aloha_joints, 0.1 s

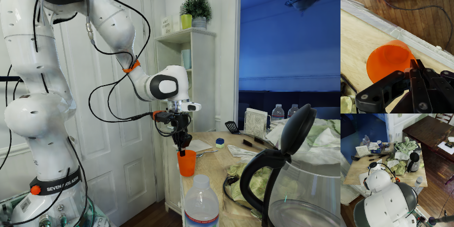R joints -36 -4 16 -150 -8 146 5, 400 -160 75, -5 -9 -99, 30 95 -10, 5. Camera -124 -618 384, 70 69 -20, 70 -72 -4
[-0.632, -0.063, 0.287, -2.613, -0.131, 2.551, 0.091, 0.05]

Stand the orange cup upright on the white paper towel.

[-0.640, -0.065, 0.288, -2.628, -0.176, 2.576, 0.133, 0.00]
